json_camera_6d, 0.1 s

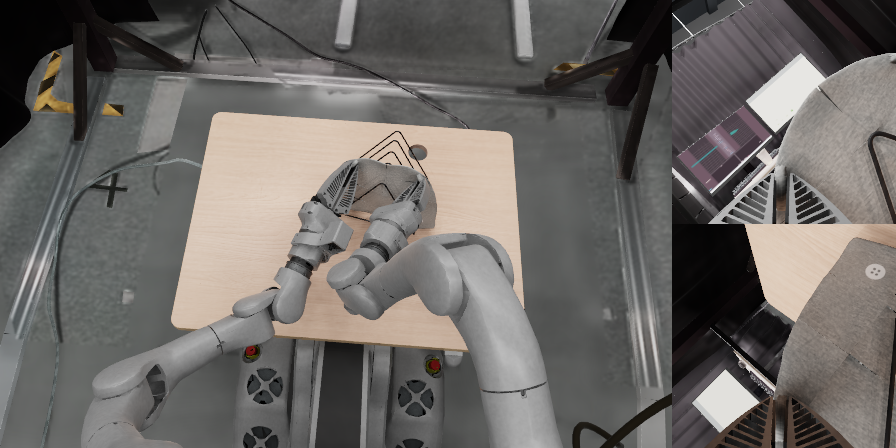R 183 -83 1284, 45 -59 67, -75 17 64, 8. L 32 -121 1300, 42 -85 33, 67 53 51, 8. Camera 1300, 2 -45 -89
{"right": {"position": [0.183, -0.083, 1.284], "rotation": [0.491, 0.792, 0.362, -0.746, 0.169, 0.644], "gripper": 0.008}, "left": {"position": [0.032, -0.121, 1.300], "rotation": [0.607, -0.004, -0.795, 0.674, 0.532, 0.512], "gripper": 0.008}}

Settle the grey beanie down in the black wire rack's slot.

{"right": {"position": [0.183, -0.083, 1.284], "rotation": [0.492, 0.791, 0.364, -0.747, 0.169, 0.643], "gripper": 0.000}, "left": {"position": [0.032, -0.121, 1.300], "rotation": [0.608, -0.005, -0.794, 0.674, 0.532, 0.512], "gripper": 0.000}}
